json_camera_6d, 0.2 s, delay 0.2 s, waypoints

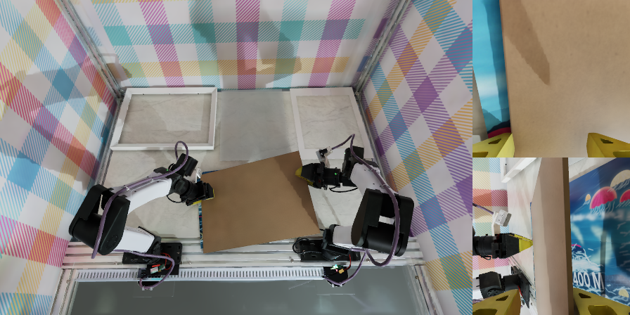R 223 62 909, -86 -2 50, 45 42 79, 28. L -120 154 982, 45 40 80, 88 -35 -32, 45. Camera 951, -2 -50 -87
{"right": {"position": [0.223, 0.062, 0.909], "rotation": [0.230, -0.906, 0.355, 0.450, 0.422, 0.787], "gripper": 0.028}, "left": {"position": [-0.120, 0.154, 0.982], "rotation": [-0.151, -0.849, 0.507, 0.881, -0.348, -0.319], "gripper": 0.045}}

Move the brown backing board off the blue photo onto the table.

{"right": {"position": [0.223, 0.060, 0.901], "rotation": [0.267, -0.901, 0.341, 0.364, 0.422, 0.830], "gripper": 0.000}, "left": {"position": [-0.155, 0.182, 0.961], "rotation": [-0.061, -0.811, 0.582, 0.907, -0.288, -0.307], "gripper": 0.045}}
